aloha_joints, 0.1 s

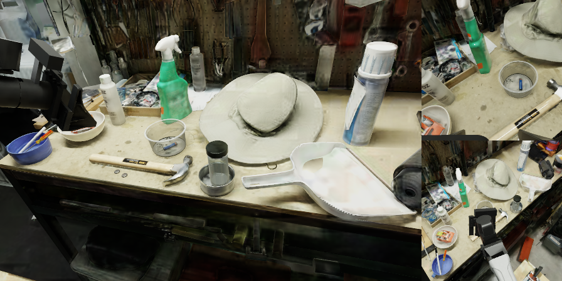R joints -22 86 75 -19 1 14, 413 -163 167, 80 -36 -49, -50 -84 -21, 73. Camera -35 -620 468, 77 25 -58, 26 -96 -8
[-0.391, 1.495, 1.309, -0.326, 0.025, 0.251, 0.99]

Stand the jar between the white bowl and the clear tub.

[-0.463, 1.544, 1.292, -0.283, -0.003, 0.184, 0.99]
